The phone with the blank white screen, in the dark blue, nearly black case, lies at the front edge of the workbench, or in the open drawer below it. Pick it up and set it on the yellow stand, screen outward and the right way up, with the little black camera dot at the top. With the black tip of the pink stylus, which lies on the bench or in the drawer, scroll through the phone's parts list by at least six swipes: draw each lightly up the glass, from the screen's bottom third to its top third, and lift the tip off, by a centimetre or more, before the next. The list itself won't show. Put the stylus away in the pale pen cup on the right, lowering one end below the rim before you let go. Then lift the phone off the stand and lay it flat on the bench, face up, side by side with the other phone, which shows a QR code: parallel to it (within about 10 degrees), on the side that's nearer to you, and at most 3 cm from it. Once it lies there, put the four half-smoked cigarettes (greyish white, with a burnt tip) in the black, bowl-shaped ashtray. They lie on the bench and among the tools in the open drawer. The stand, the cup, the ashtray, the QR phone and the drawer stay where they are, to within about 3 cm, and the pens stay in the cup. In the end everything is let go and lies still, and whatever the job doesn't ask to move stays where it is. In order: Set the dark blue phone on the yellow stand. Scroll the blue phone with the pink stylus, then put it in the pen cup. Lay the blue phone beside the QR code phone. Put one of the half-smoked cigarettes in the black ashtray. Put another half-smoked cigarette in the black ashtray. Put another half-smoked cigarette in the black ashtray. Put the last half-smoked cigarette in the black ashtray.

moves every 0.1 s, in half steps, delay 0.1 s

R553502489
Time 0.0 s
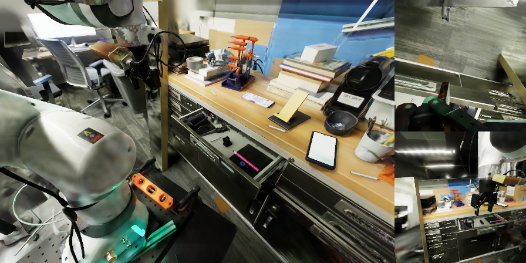C541 R451571380494600506419491558084e424475263

R604502479
R659504469498498499500
R690506462
R700508461497498498500
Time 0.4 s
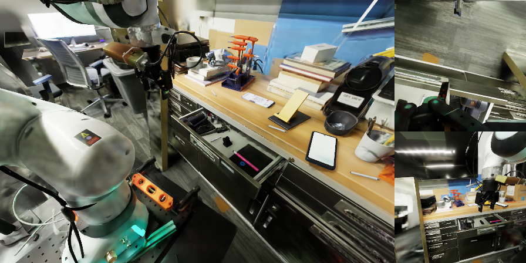C541 R465571377494600506419491559084e424474264

R700506465
R700504469495496497500
R703502471495496497500
R706504471495496497500
